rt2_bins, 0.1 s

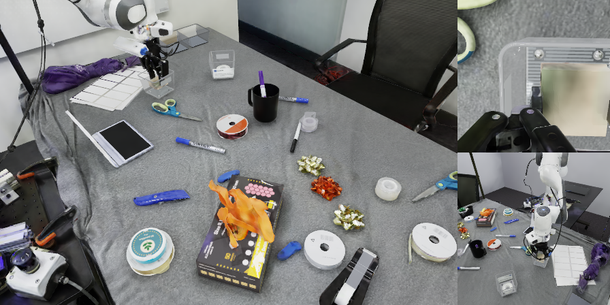R 625 300 49, -1 0 -100, -25 97 0, 51. Camera 267 -714 624, 40 62 -68, 81 -58 -6

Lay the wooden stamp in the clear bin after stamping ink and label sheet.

0 128 128 128 128 128 128 208
